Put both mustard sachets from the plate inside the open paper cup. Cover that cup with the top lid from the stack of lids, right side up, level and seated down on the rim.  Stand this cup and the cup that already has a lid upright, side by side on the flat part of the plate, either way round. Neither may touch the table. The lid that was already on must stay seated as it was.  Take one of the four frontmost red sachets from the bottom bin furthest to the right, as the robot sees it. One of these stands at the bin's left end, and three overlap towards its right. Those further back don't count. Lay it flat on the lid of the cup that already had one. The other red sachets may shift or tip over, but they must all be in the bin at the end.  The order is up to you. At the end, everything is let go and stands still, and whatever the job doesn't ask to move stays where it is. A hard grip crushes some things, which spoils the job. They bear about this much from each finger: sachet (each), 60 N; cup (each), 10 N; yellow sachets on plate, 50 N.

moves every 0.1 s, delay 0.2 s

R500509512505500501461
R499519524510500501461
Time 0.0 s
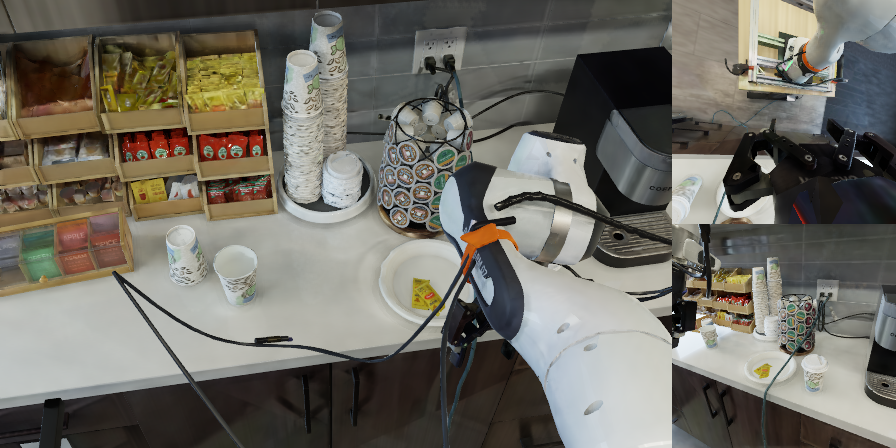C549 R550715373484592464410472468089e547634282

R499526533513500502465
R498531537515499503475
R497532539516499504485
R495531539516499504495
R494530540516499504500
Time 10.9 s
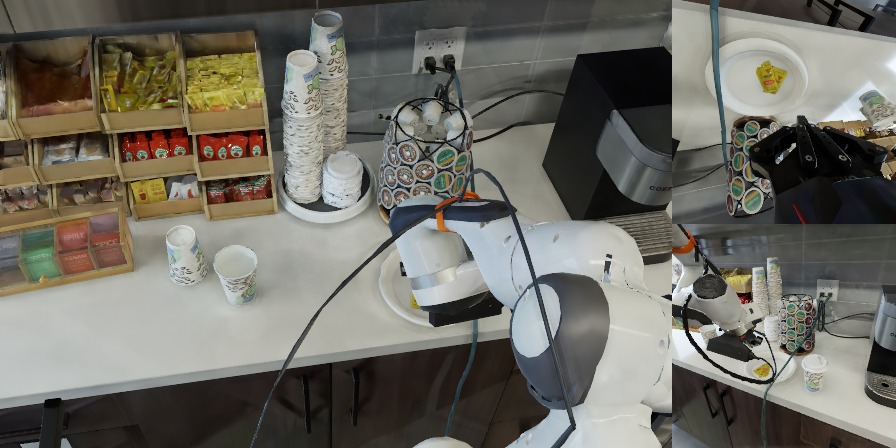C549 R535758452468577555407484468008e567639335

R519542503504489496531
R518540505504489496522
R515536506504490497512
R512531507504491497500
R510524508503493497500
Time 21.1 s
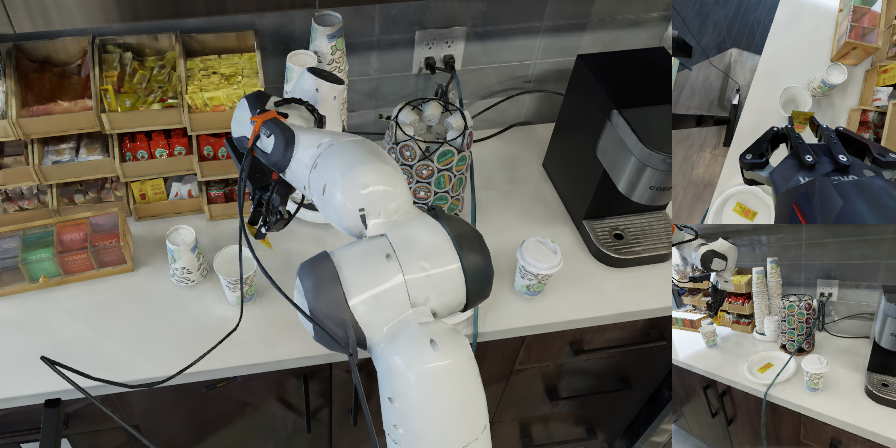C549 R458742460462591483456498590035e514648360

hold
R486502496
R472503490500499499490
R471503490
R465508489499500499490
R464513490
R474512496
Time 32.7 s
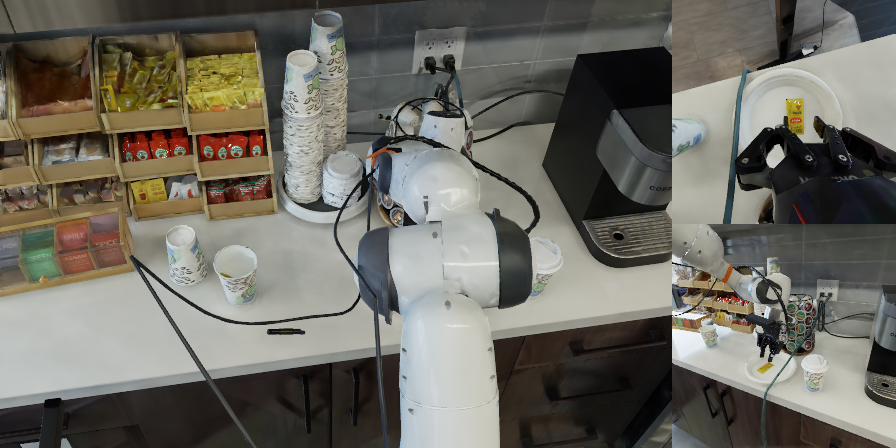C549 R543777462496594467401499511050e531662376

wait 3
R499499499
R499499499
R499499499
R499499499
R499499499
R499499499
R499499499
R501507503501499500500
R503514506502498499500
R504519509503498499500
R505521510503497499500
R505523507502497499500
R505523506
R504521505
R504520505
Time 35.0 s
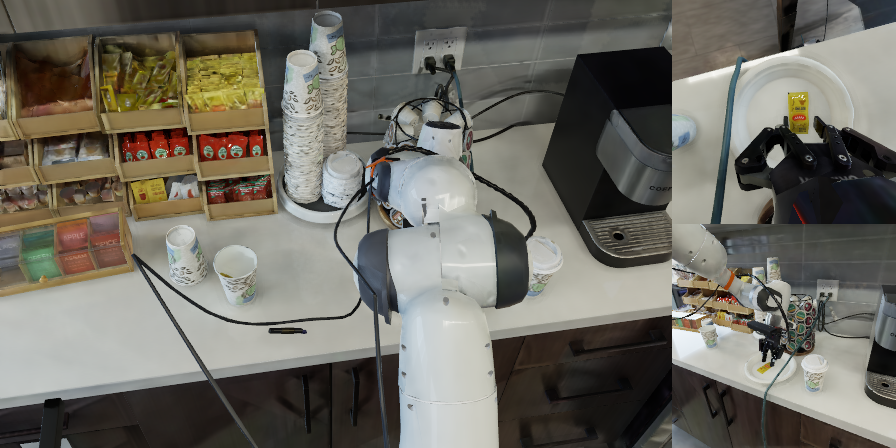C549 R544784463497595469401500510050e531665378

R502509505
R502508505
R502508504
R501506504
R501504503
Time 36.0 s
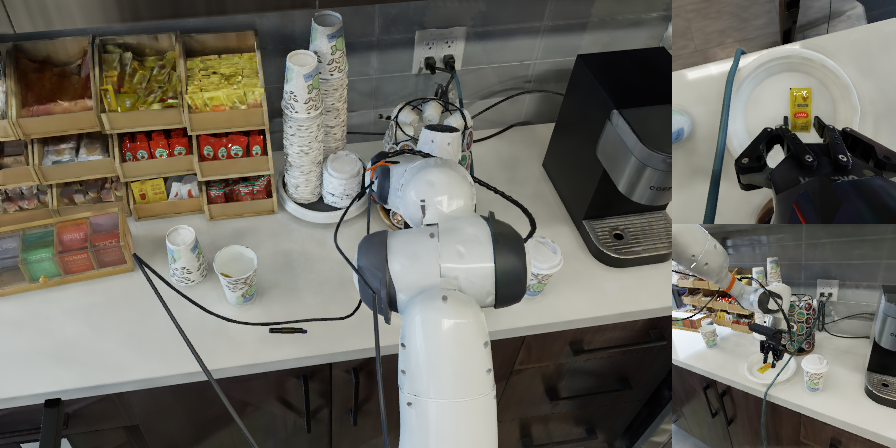C549 R544786465497596470400500508050e531666379

R500501499
R500498499
R500498499499500500460
R500498499499500500460
R500499498499500500460
R499500496499500500463
R499500496499500500466
R499500496499500500466
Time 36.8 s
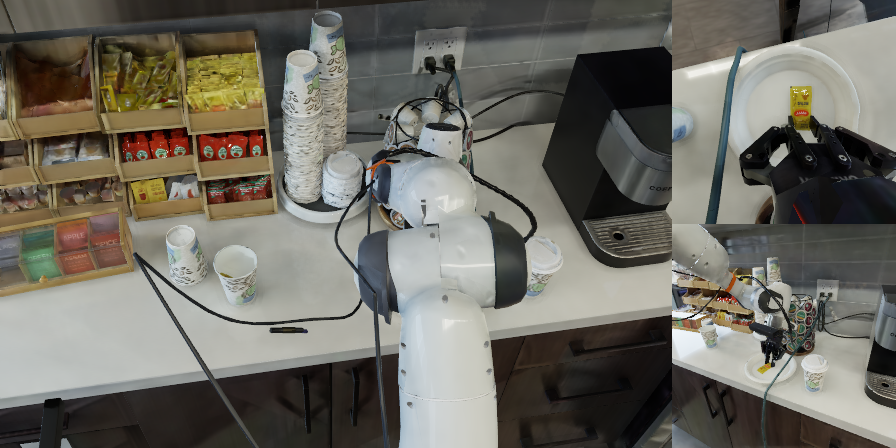C549 R544786466497596471400500508034e531666379

R499500496499500500466
R499500496
R499500496
R499500496
R499500496
R493478496503503498490
R488456496506505496490
R471442496512510492490
R458432496518513489490
R447431493522515487490
R444435488523515485490
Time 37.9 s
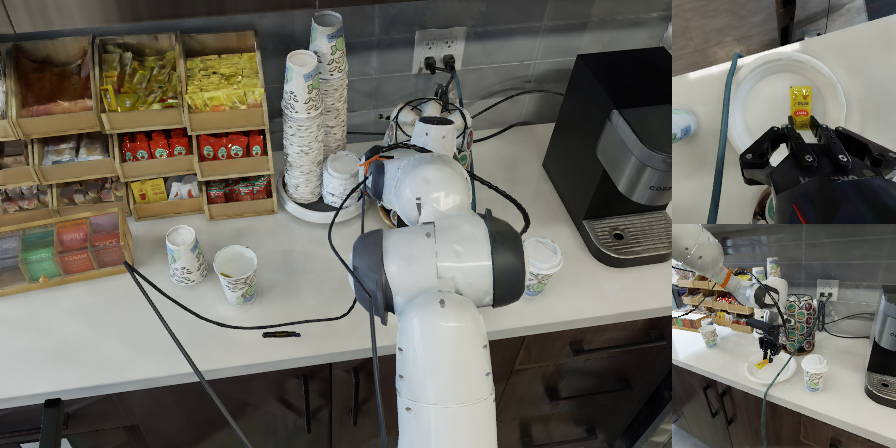C549 R541781466498596473401501510034e529663377

R444438485523516485490
R446441485523516486490
R447444486524516487490
R447445489524515487490
R452453490522514489490
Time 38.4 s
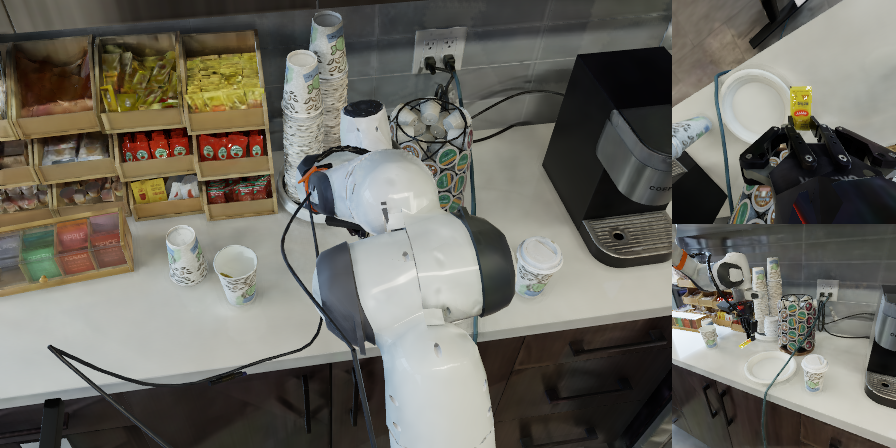C549 R516759466514599500406513530034e519645358

R457460492521513491490
R462466495519511492490
R464471498520511492490
R463473499520512491490
R470477499518510493490
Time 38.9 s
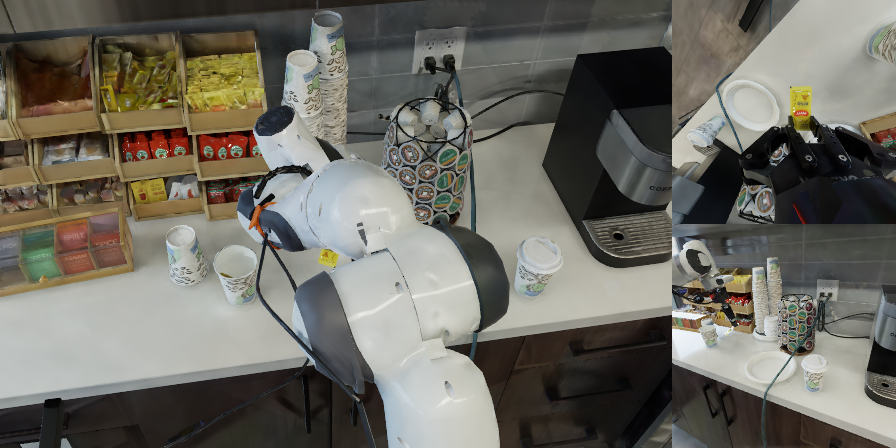C549 R496746463529594519414517547034e514639346

R468479498518511492490
R468479499519512491490
R475481500516511492490
R469483503517511491490
R466484507518512490490
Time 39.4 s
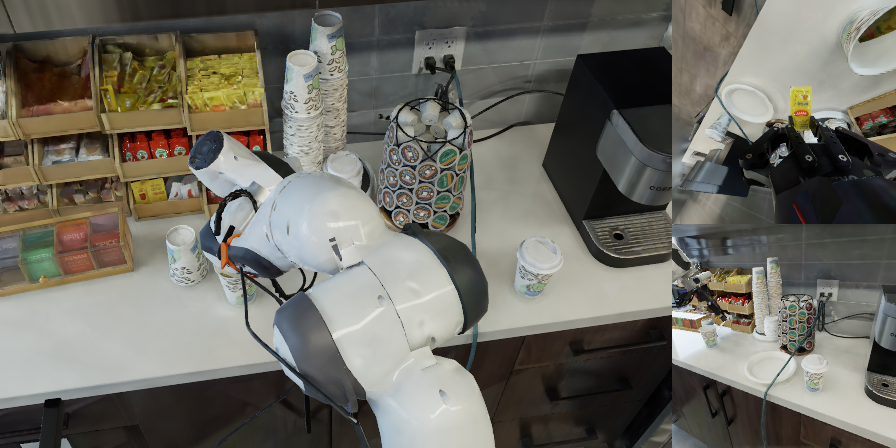C549 R482742461540586533421514560034e509639343

R470486509517510490490
R466487510518510490490
R466488511518510490490
R467487511517510491490
R476487512514507493490
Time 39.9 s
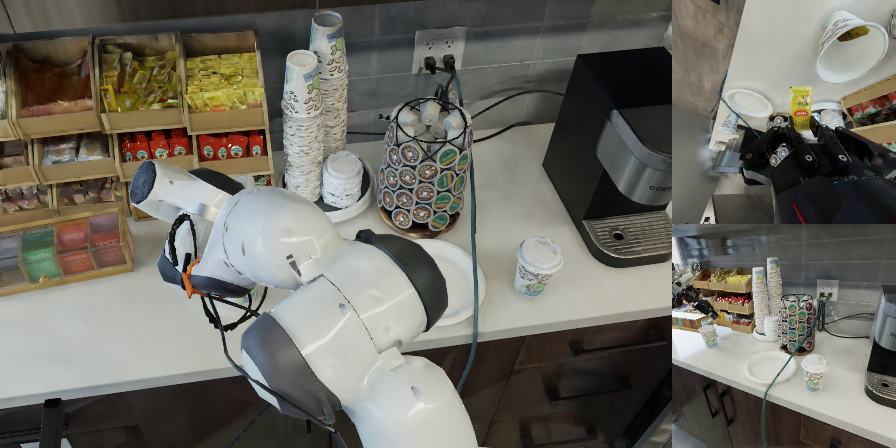C549 R469741458552575540430510571034e500643343

R479486512513506494490
R484485512512506494490
R485484511512506494490
R485485510511505495490
R486486510510504496490
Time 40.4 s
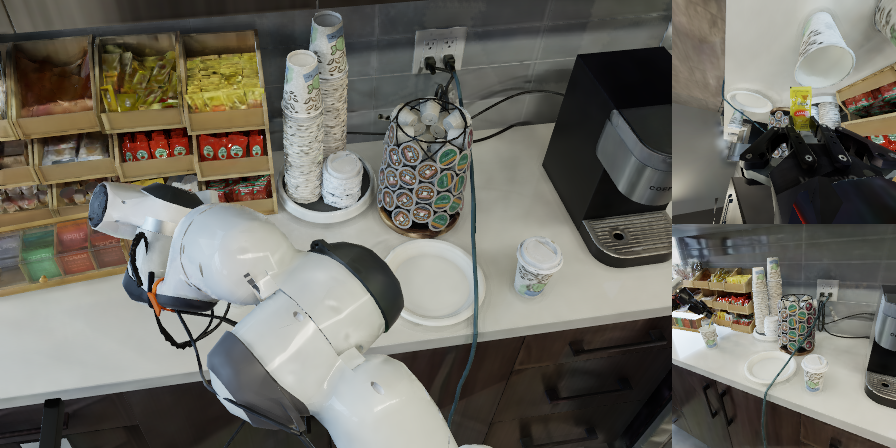C549 R460741458560567544437507577034e491649344

R487486510510503496490
R489485510509503496490
R489485509509503496490
R490485508509503496490
R492485508508502497490
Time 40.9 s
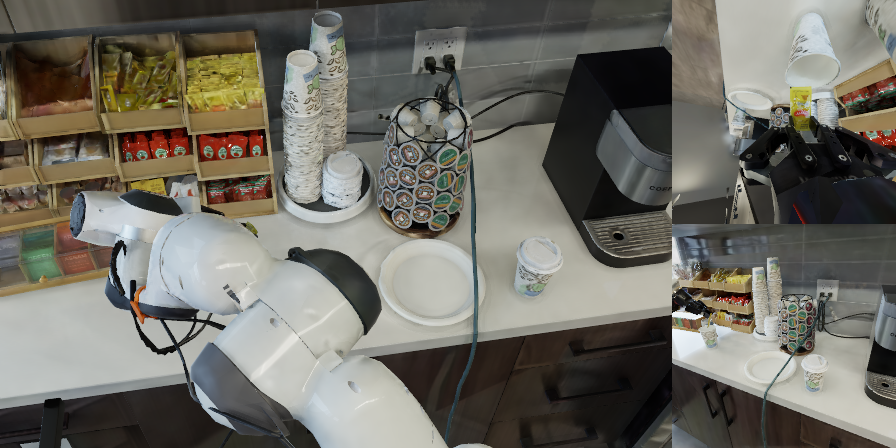C549 R456741459564562545440505580034e486653344

R495485508507501498490
R497485508506501498490
R499485508506501499490
R499485507506501499490
R499485507505501499490
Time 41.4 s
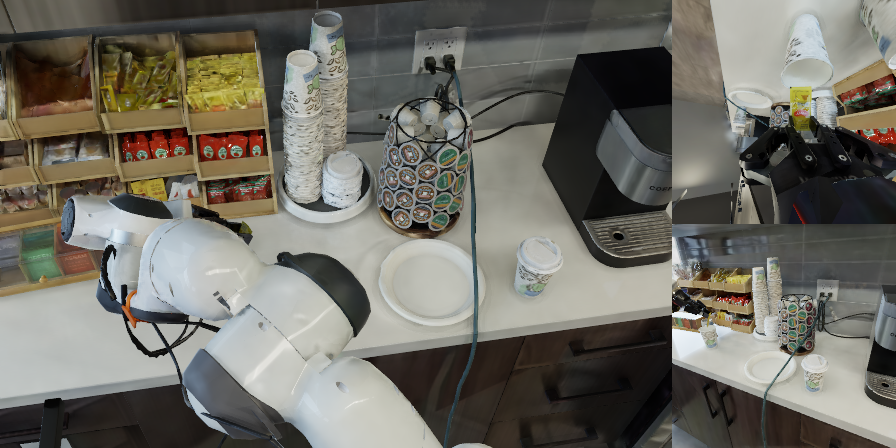C549 R454741459566559546441503581034e483655345

R499488505504500499490
R499492503
R499497501
hold
hold
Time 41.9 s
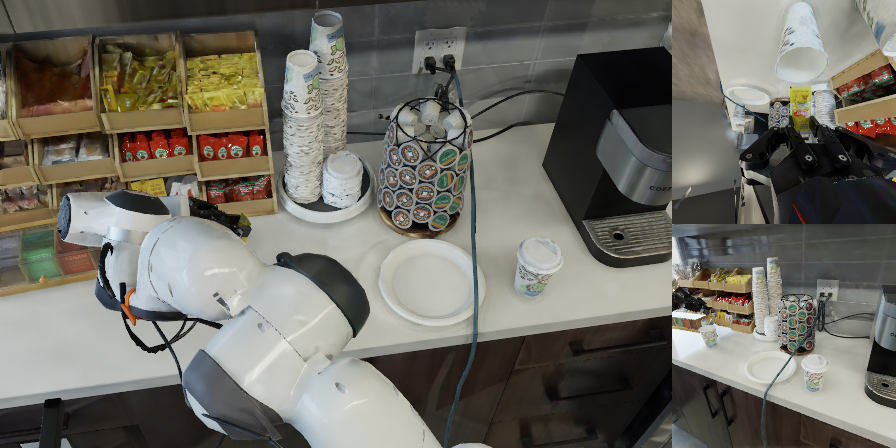C549 R454737461567557548442500581034e483655345

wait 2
R496514496
R491528492
R490529491
R492537493
R494538496
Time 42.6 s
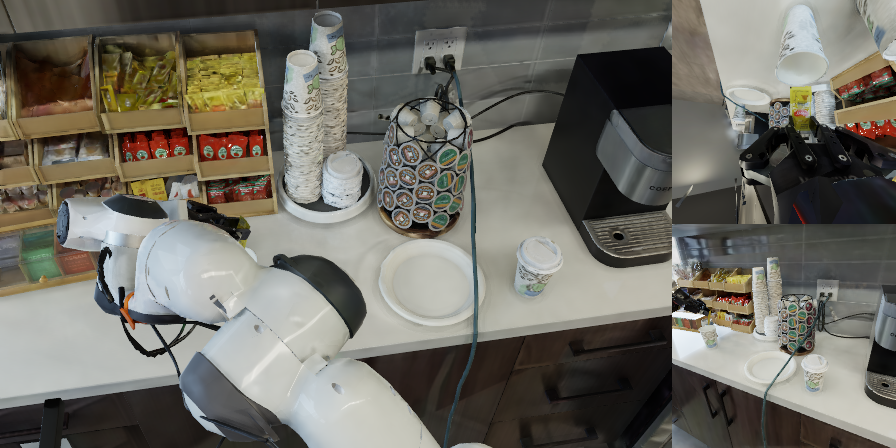C549 R453740460568556548442500581034e482657345

R496537499
R496528500499499503490
R496525501499499504490
R495523501499499504490
R495522502499499505490
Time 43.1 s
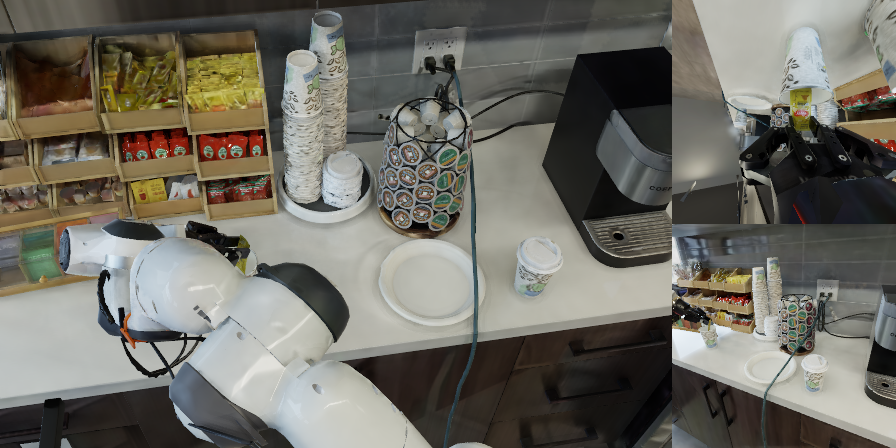C549 R452751458570553548442501582034e478661345

R495521502498499505490
R495520502498499504490
R496519502498499504490
R495519502498499505490
R495519502498499505490
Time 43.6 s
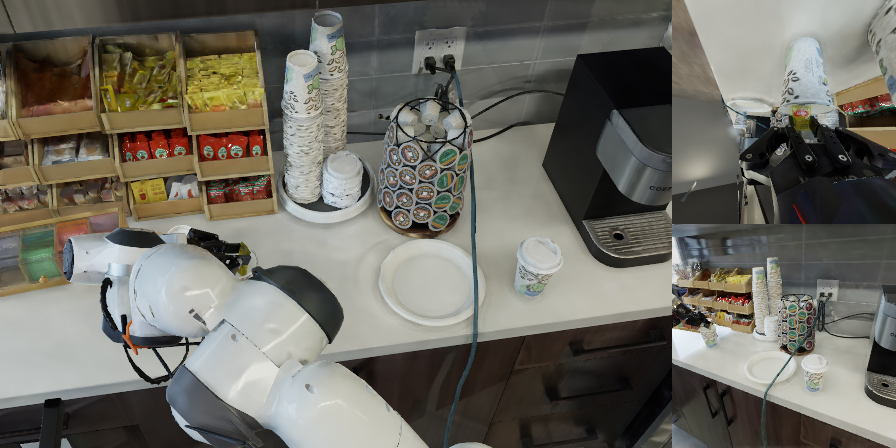C549 R452756458570553548442501582034e477664346

R495517502498499505490
R495514502498499505490
R495511502498499505490
R495509502498499505490
R495508502498499505490
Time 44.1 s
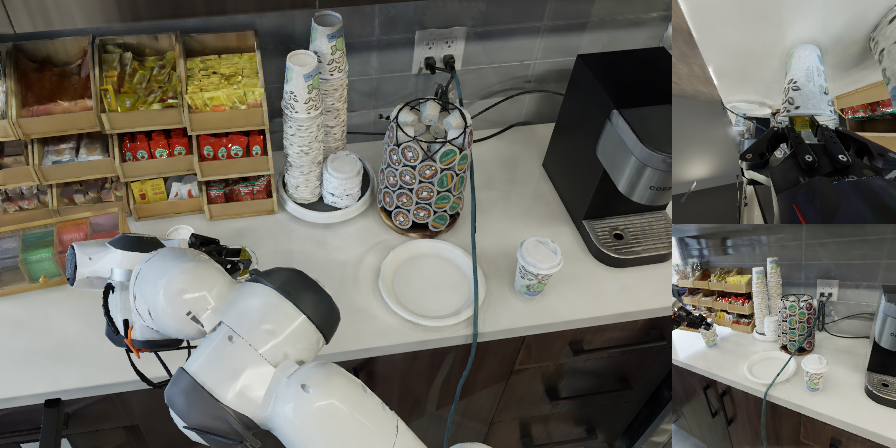C549 R452759458570553549442501582034e476665347

R495508502498499505490
R496507500498500504490
R497505499498500503490
R498503498
R498501497
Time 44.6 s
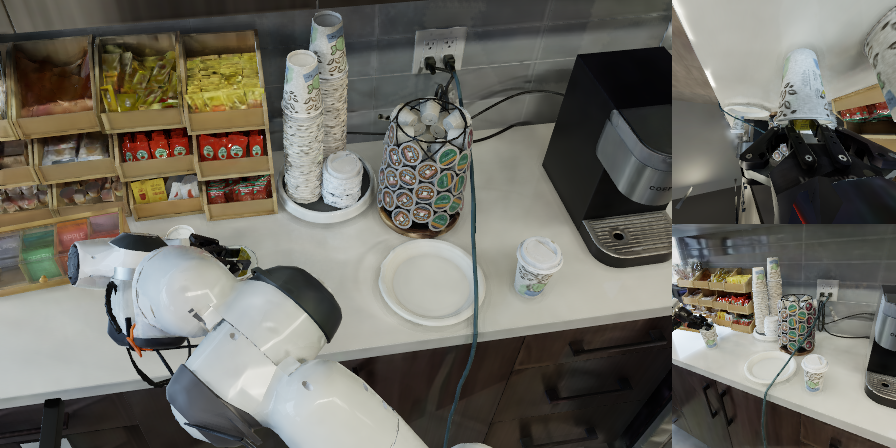C549 R452761459568555549441500581034e476665347

R499499497
R500498498
R501498499
R501498499
R501498499
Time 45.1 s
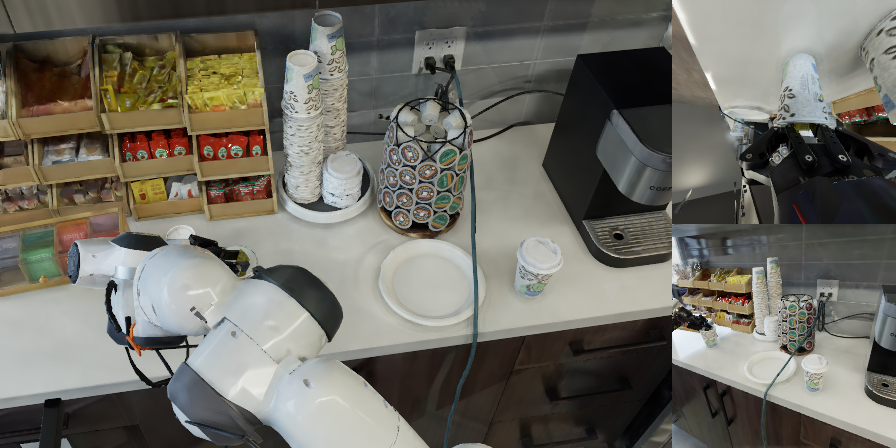C549 R451761459567557548442500581034e476665348

R501498499
R502499499
R502499499
R502500499
R502500499
R502500499
R502500499
R502500499
R502500498
R501500498
R501499499
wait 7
R500500499500500500514
R500500499500500500508
R500500499500500500508
hold
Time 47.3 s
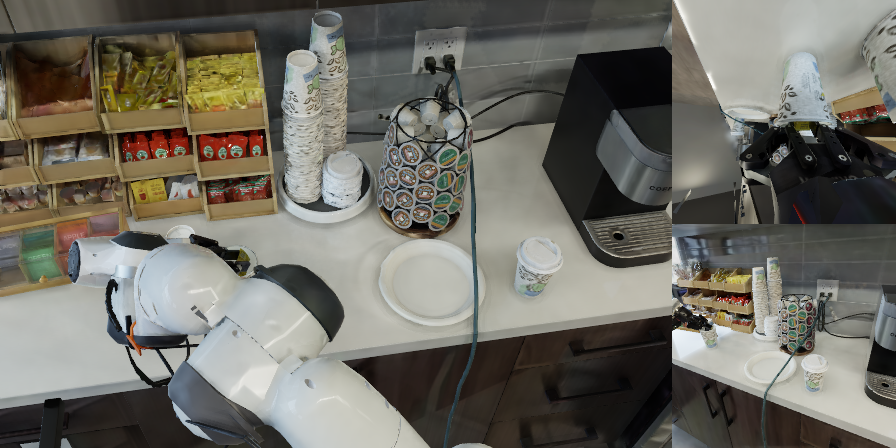C549 R451761458567557548441500581037e477665348

hold
hold
hold
hold
hold
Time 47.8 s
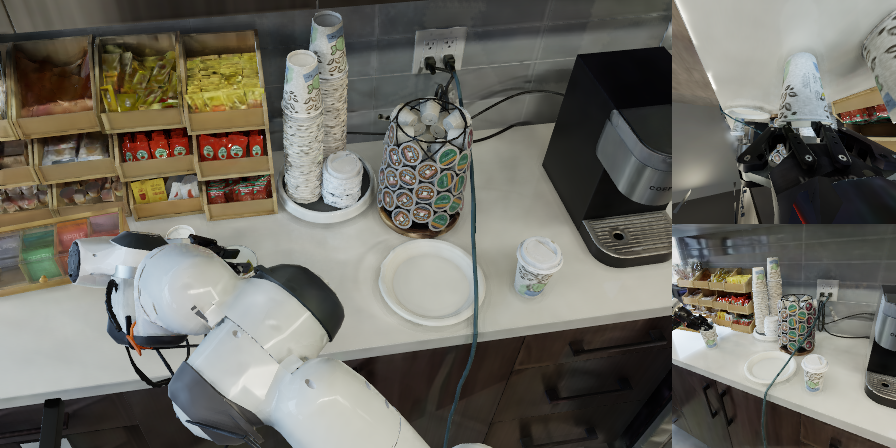C549 R451761458567557548441501581042e477664347

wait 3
R499485500
R498470499
R491460493501500499500
R485456488501499498500
R475469479502498497500
R468483474503497496500
R471495477503497495500
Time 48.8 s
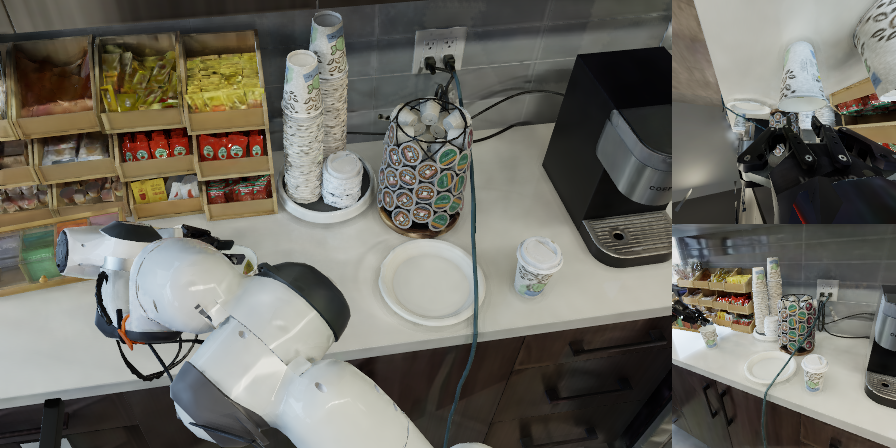C549 R448751456567557548441500581042e478661345

R470506478504497494500
R470513480506496494500
R474515486507497495500
R482527495508497494500
R491535505509496493500
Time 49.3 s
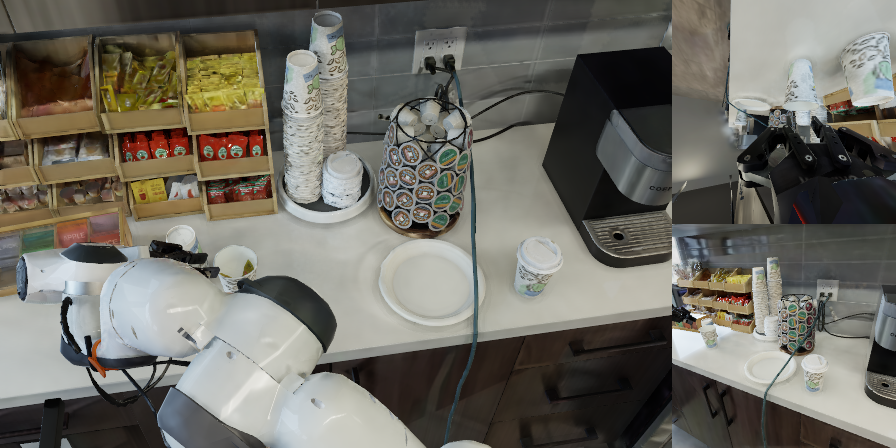C549 R438749444566553552437502578042e475660339

R496540511509496493500
R498534514508496495500
R497531516508496497540
R496526517507496499540
R496523517506496500540
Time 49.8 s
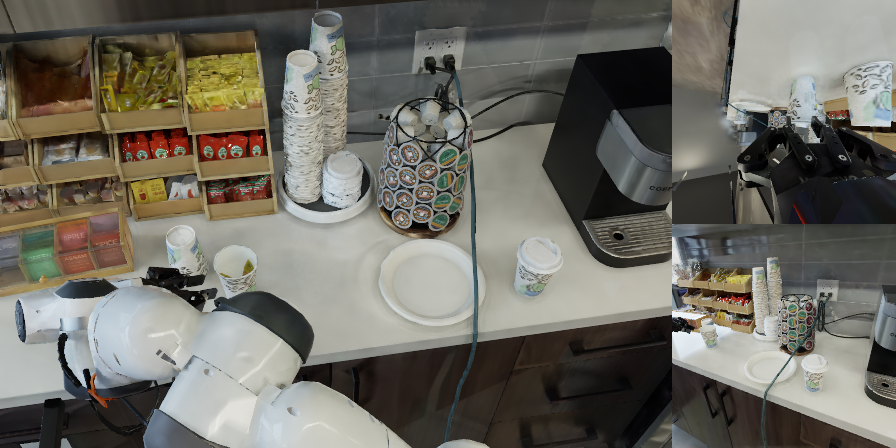C549 R437760441569546556435504576043e470666338

R496521518506496500534
R497519518505497500525
R497518518505497500515
R496516518505497501506
R495515518505496501500
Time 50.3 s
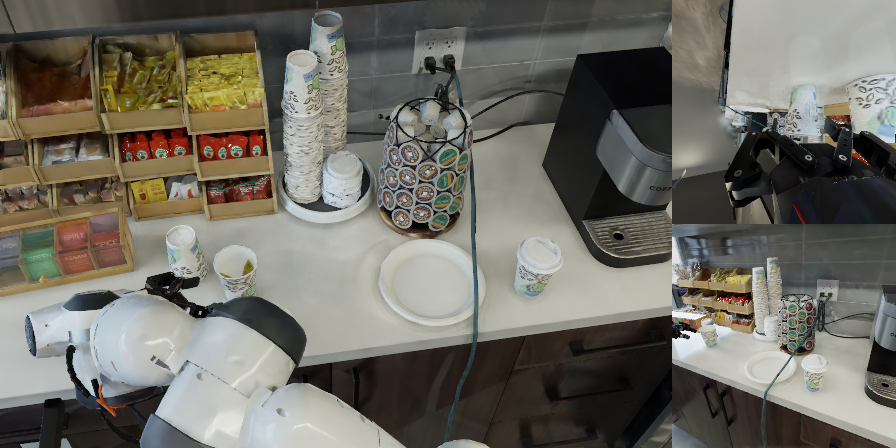C549 R438767442569544557435504576086e468670339

R495515518505496501500
R495515517505496501500
R495513516505497501500
R494510516505497501500
R493508515505497501500
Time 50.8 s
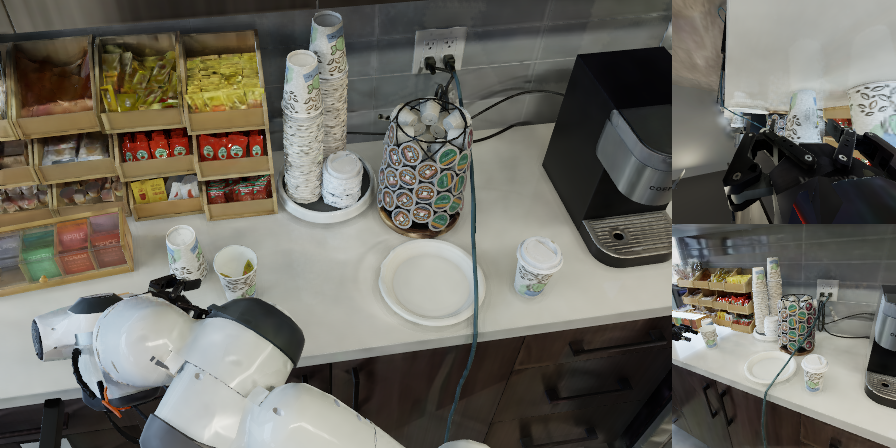C549 R439770443569544558434504575089e468671339

R493506515505497501500
R493506515505497501500
R493506515505497501500
R494506513504497501500
R495505510503498500500
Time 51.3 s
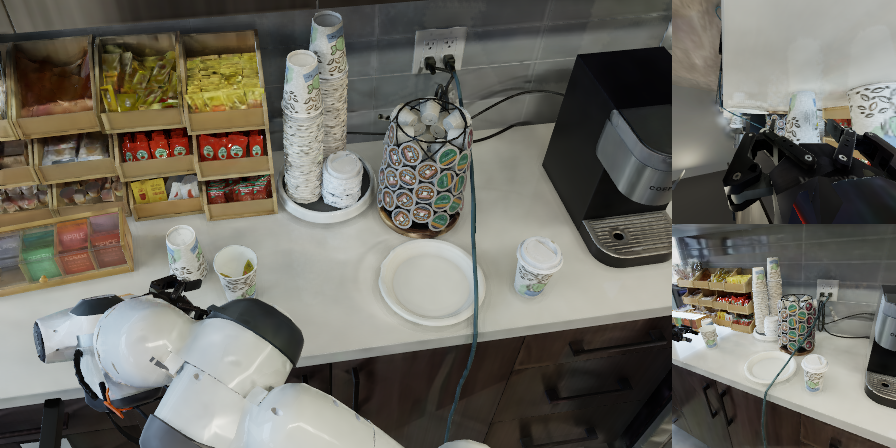C549 R439771444568543559434503575089e467672340

R496503506
R497500503
R498499501
R500498499
R501498499
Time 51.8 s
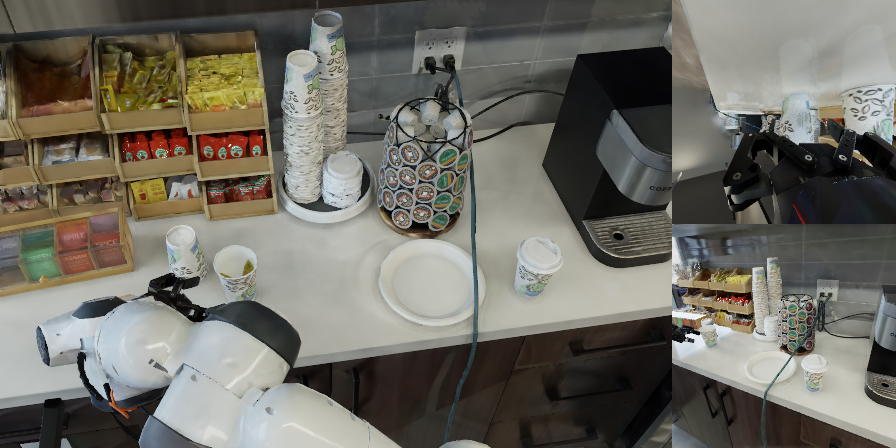C549 R438773447567541562432500573089e466675341

R502498498
R502499498
R502499498
R502499498
R502499498
R502499498
R502499498
R502499498
R502499498
R502499498
R502499498
R501499498
R501498498
R501498498
R500498498
R512499508
R524499517499501501500
R525500519
R526502523
R524504524
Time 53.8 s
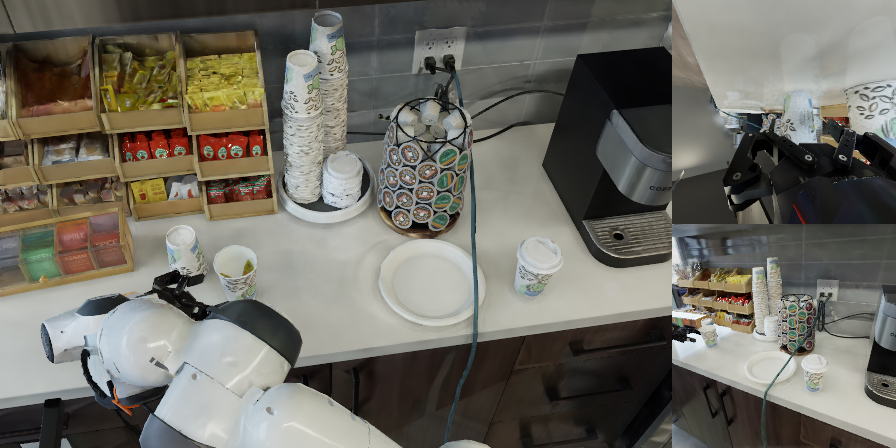C549 R441772449568540561433500574089e467675341

R521505522499498502500
R517506520499497502500
R510503514499497502494
R504501510499497502494
R499500506499498502493
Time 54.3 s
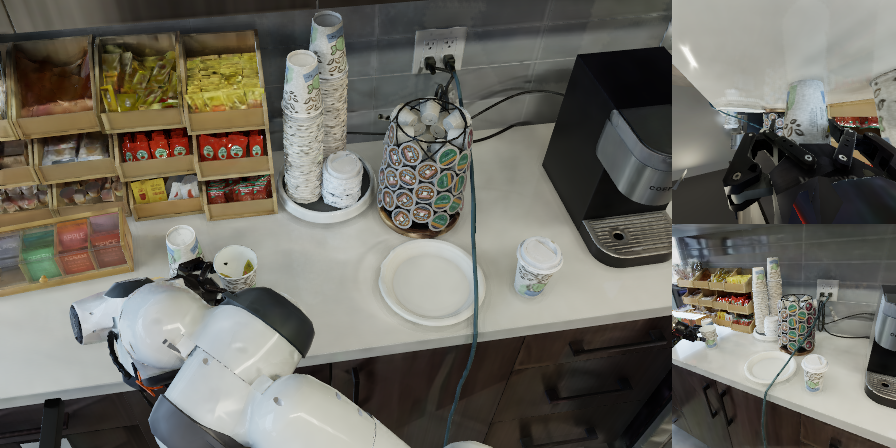C549 R451772456569540560434500575088e469673345

R496501504499498502500
R496502504499498502500
R496503504498498502500
R497503504498498502500
R497503504498498502500
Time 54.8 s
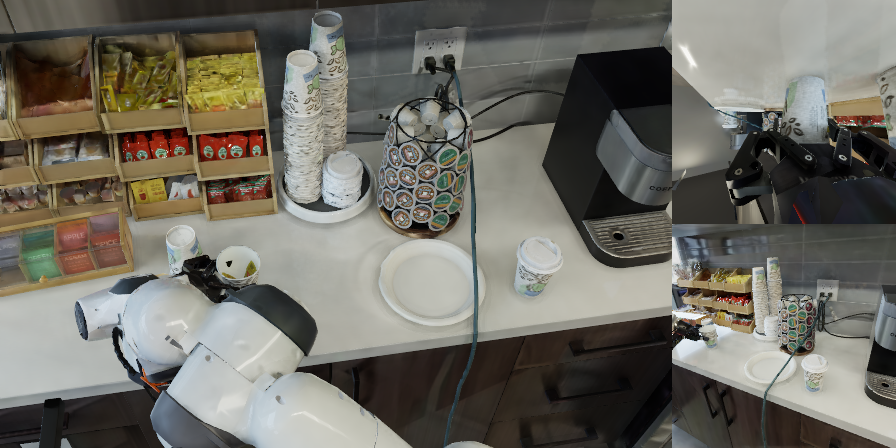C549 R452771458569540560434500575080e470672345

R497503503499498502500
R499502502
R499501501
R500501501
R500490501
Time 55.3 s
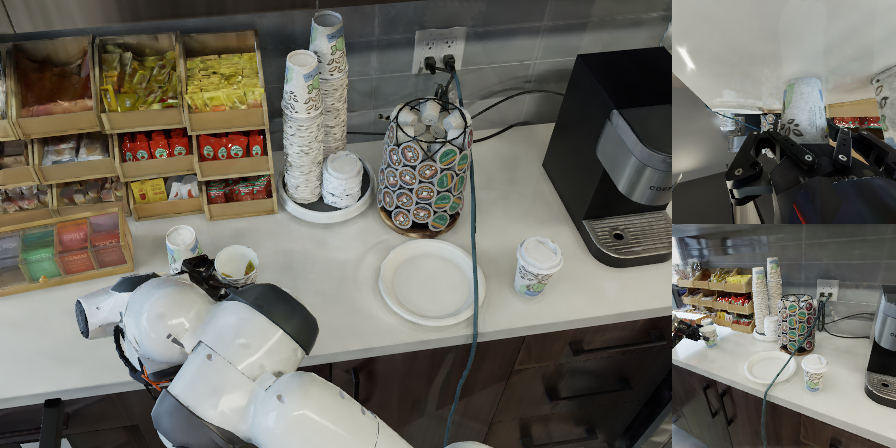C549 R451772458567542561433500574080e470672345

R501481501
R504471501
R507464500
R521464500
R533467499
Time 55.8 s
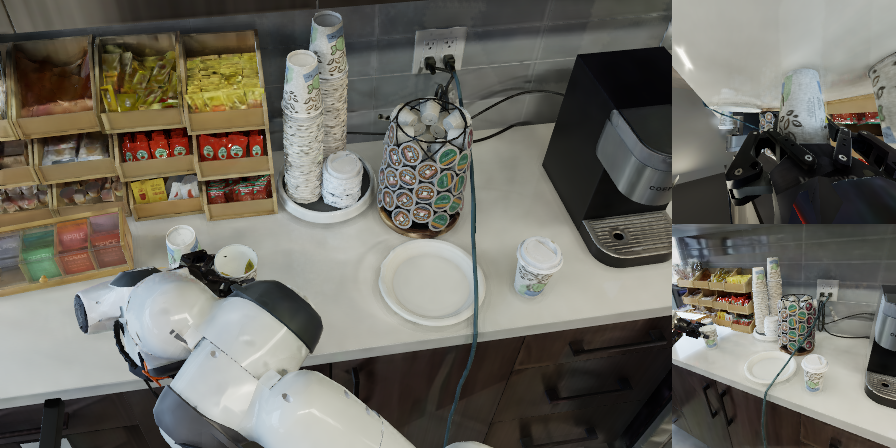C549 R451767459566542562432499573080e472669345

R542472499500502499500
R547483500
R549491501499502500500
R550496502
R538499501
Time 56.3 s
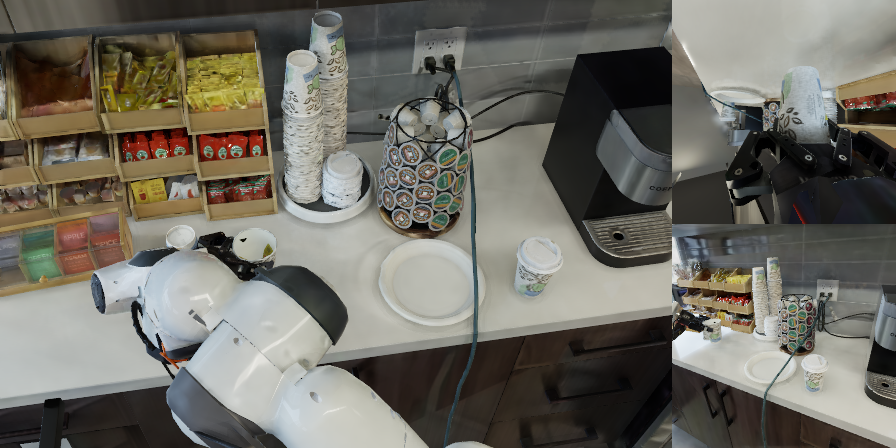C549 R463757461568542561433500574080e478660344

R537499502501502501500
R538498503502503501500
R542497505503503501500
R534497505503502502500
R536497506504503502500
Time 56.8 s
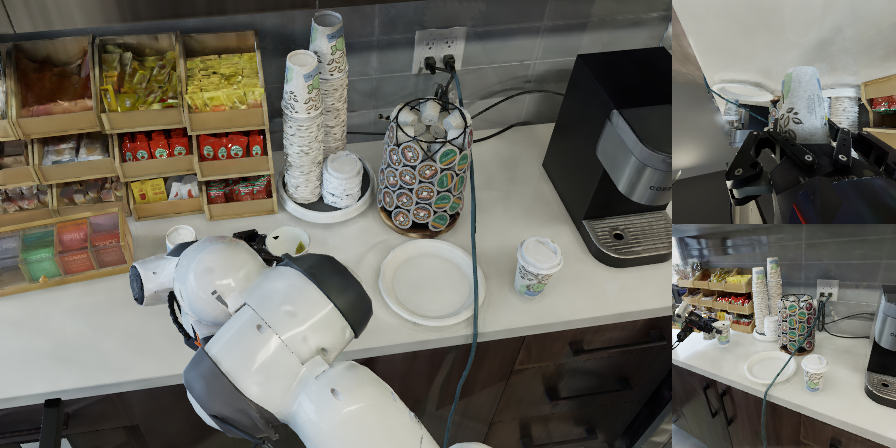C549 R477757463569543559434503575080e483655345

R538497506504503502500
R543496507504503502500
R535497506503503502500
R536496506503503502500
R538496507504503502500
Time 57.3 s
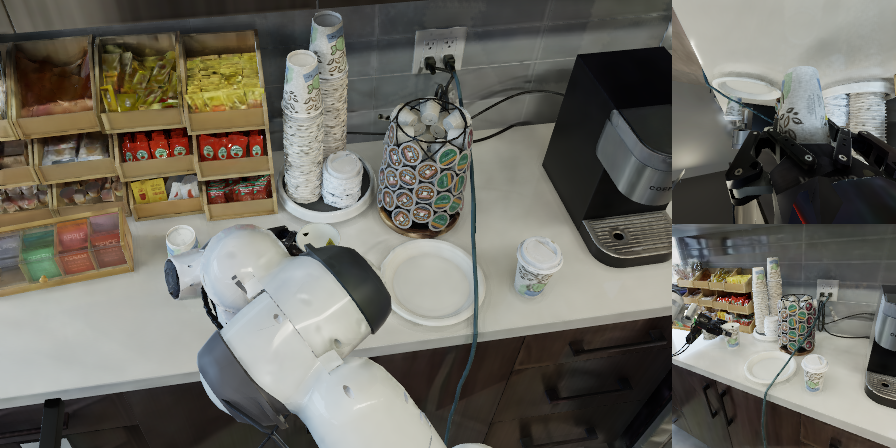C549 R494758466570542557436503577080e488652346

R542495508504503501500
R535496507504503501500
R536496507504503502500
R538495508504503502500
R543495509504503501500
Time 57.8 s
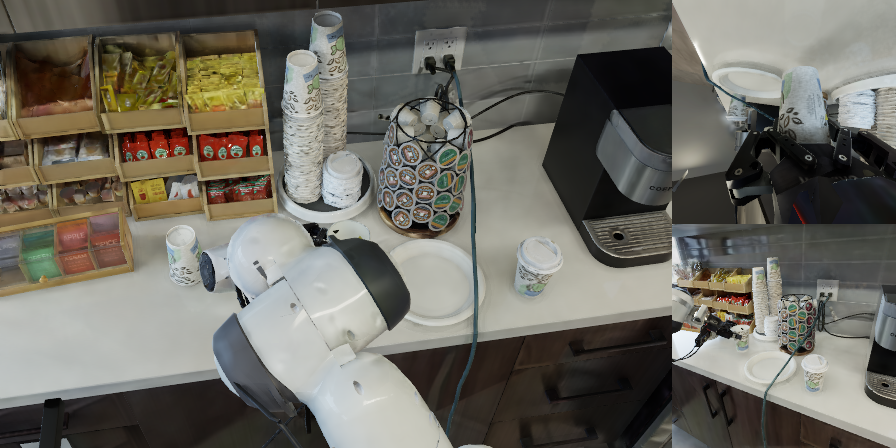C549 R508758468572543555438504578080e492650348

R535494509504503501500
R536495509504503501500
R537495510504503501500
R543495511504503501500
R535494510504503501500
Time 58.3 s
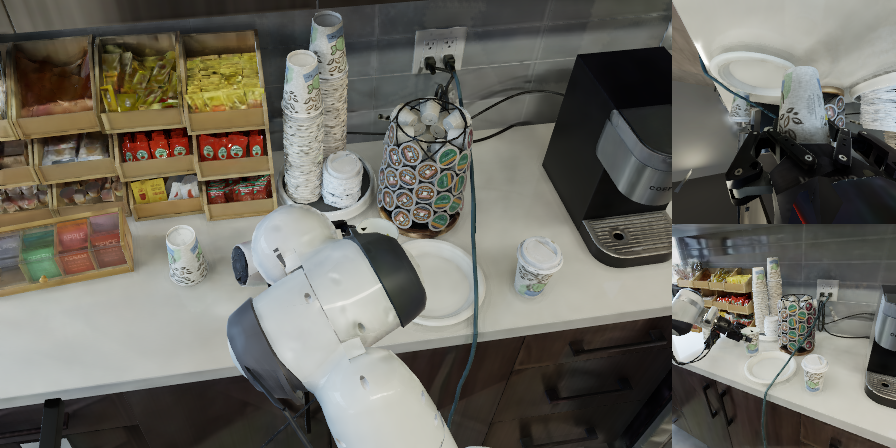C549 R523759470573543553439504580080e496649351

R537495510505503501500
R538496511505503501500
R541497512505503501500
R535497511504503501500
R532497512504502500500
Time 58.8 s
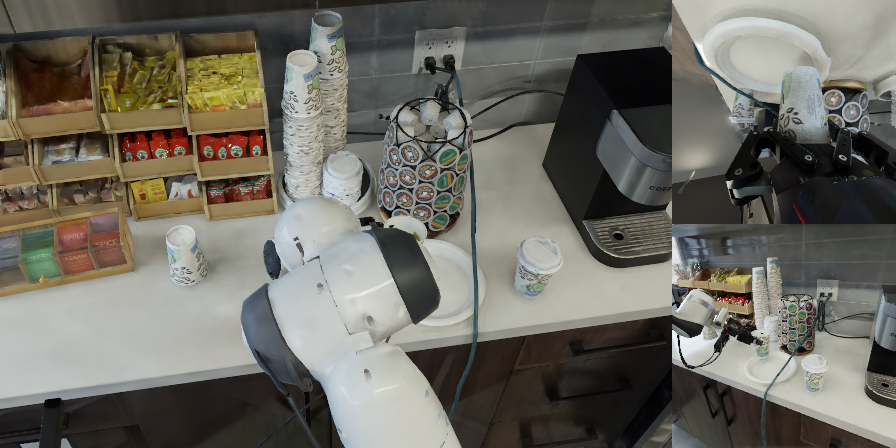C549 R537759472574543552441504581080e500649354

R527497512505502500500
R524498512505502499500
R521499512505502499500
R518499513505502499500
R516499513505502499500
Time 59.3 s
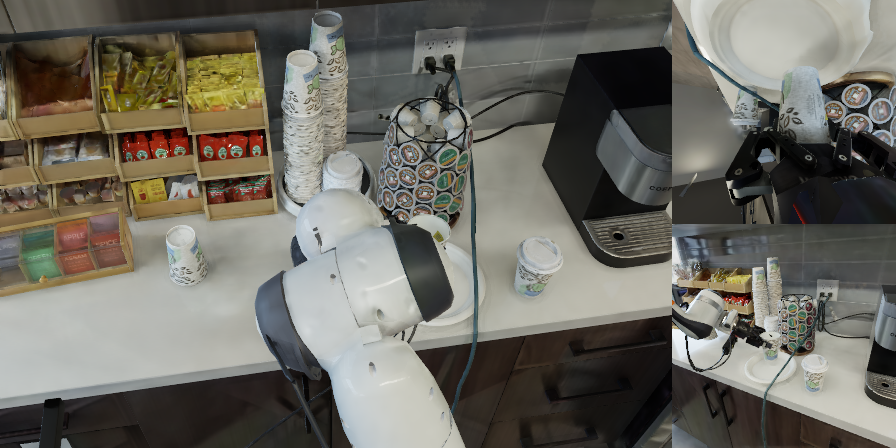C549 R548760473574544550443503582080e503649356

R514498514505501499500
R513497514505501498500
R513497515505501498500
R513497515505501498500
R510497515505501499500
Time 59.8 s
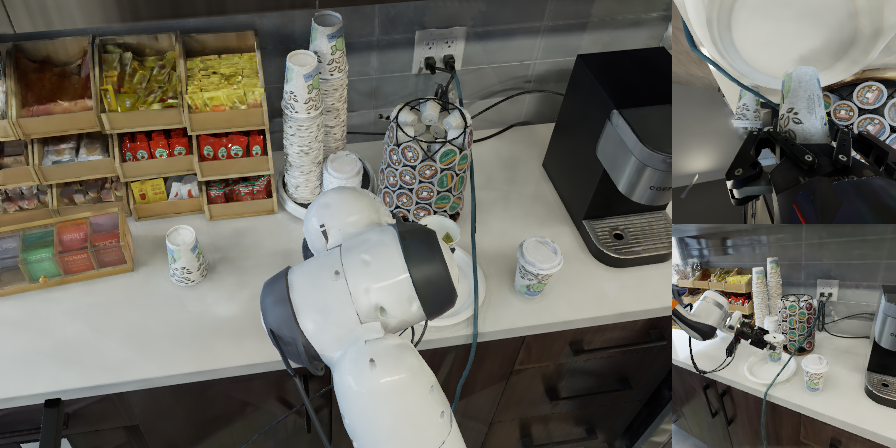C549 R553760473574545550443503582080e504649357

R507496515505501499500
R505495515505501498500
R504495515505501498500
R503495515505501498500
R503495515505501498500
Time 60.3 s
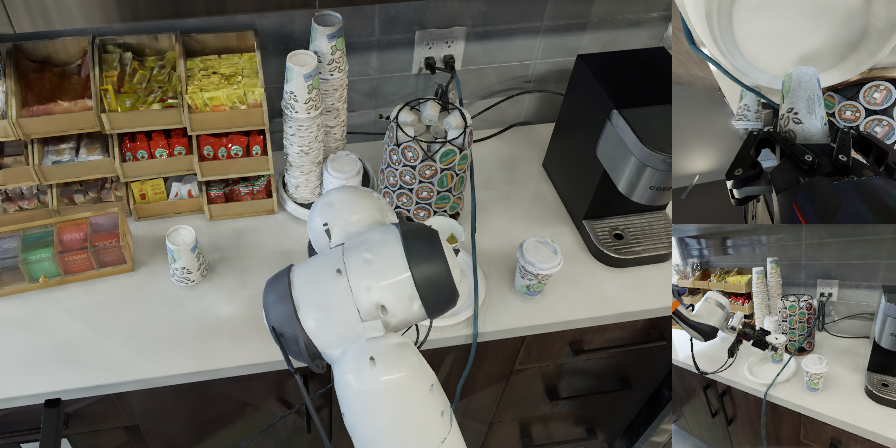C549 R555761473574545549444503583080e505650358

R503495514504501498500
R502497511503500498500
R501499506
R500499502
R500499500
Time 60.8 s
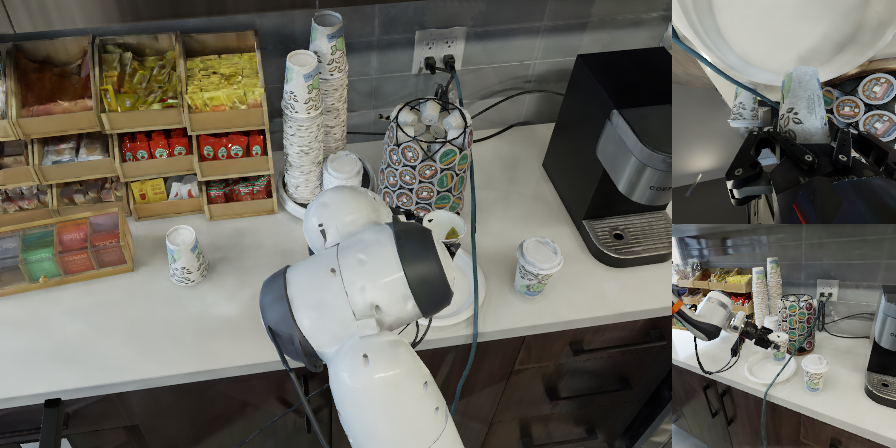C549 R556760477575543550444500583080e504651359

R500498498
R500498498
R499499498
R499499498
R499499498
R499499497
R500499497
R500499497
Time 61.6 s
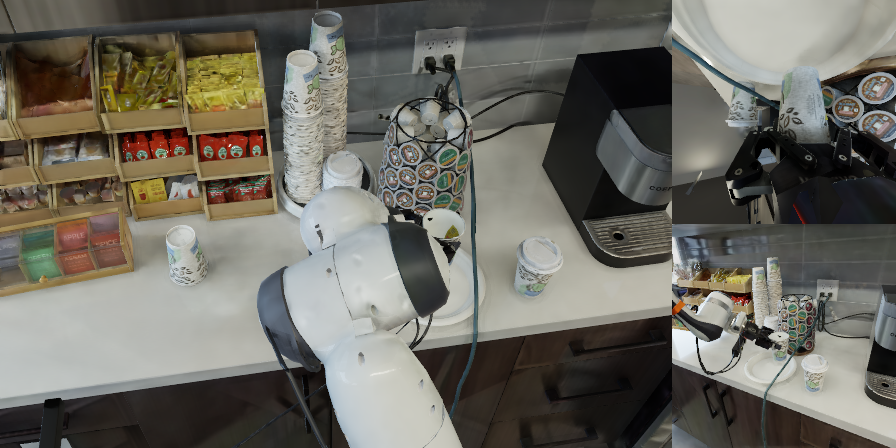C549 R556760478575542551444500583080e503652360

R500499497
R500500497
R500500497
R500500497
R500499498
R500499498
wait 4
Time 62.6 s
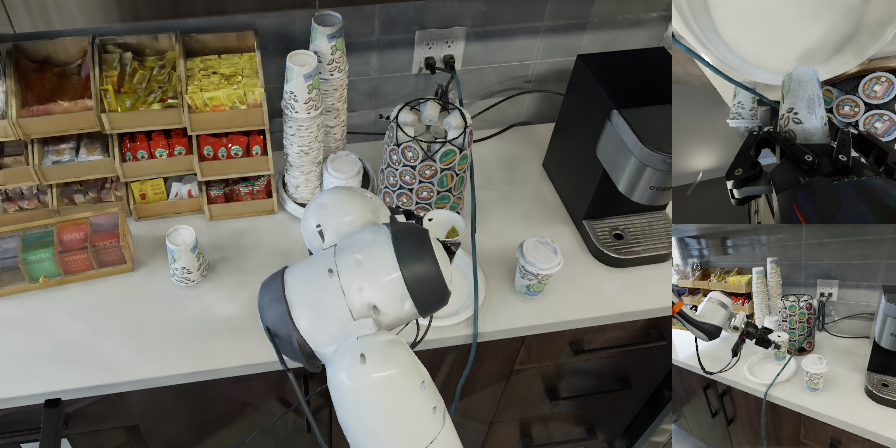C549 R556760477575542551444500583080e503652359

hold
R500504502
R500508502
R500511503
R500513504
R500516505
R501517507
R501518507
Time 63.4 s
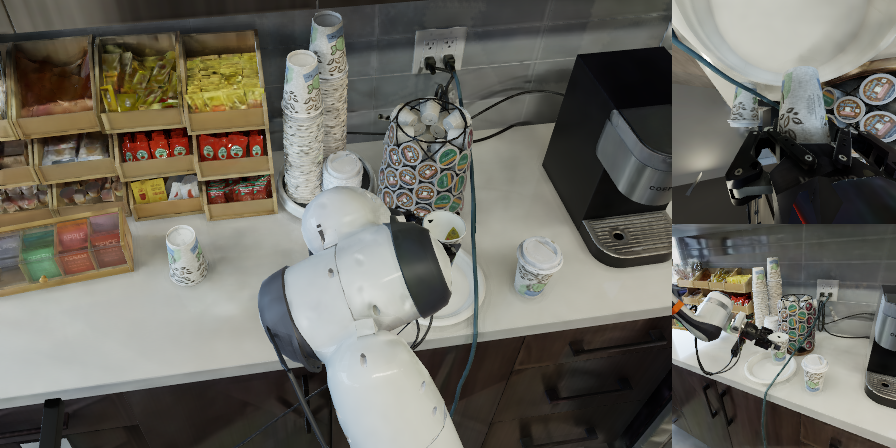C549 R556760477575542550444501583080e503652359

R501515508
R500513509
R500510510
R500509510
R500509510
